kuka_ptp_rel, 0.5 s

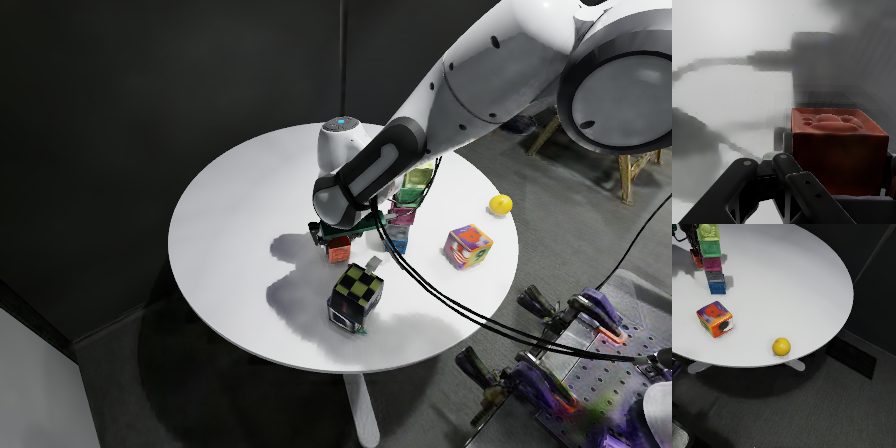R joints 15 57 -4 -90 7 147 31, 663 124 34, -1 0 -100, 41 91 -1, 54. Camera 228 486 687, 55 -45 -71, -62 -78 1

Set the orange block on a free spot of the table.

PTP_REL {A1 0.13, A2 0.13, A3 -0.14, A4 0.12, A5 0.24, A6 -0.04, A7 -0.13}
GRIP(13.3)
